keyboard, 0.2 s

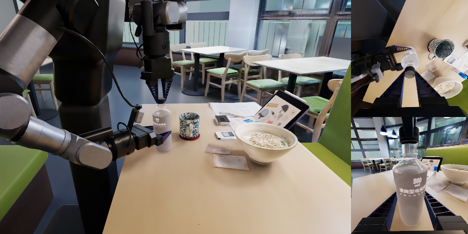R -48 381 779, 69 0 73, 73 -1 -69, 66. L -54 260 774, 2 100 0, 80 -2 60, 30. Camera 468, 0 39 92, 100 0 0

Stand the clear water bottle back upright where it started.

R> x41 L> f6 x30
